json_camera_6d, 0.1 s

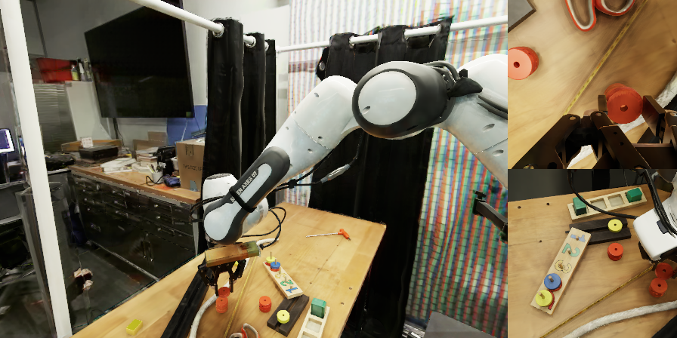R -87 353 720, 3 98 20, -94 10 -34, 35. Camera 597, -3 -97 -24
{"arm": {"position": [-0.087, 0.353, 0.720], "rotation": [0.349, 0.181, -0.919, -0.937, 0.096, -0.337], "gripper": 0.035}}

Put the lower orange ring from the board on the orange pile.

{"arm": {"position": [-0.096, 0.371, 0.737], "rotation": [0.339, 0.221, -0.915, -0.940, 0.115, -0.321], "gripper": 0.000}}
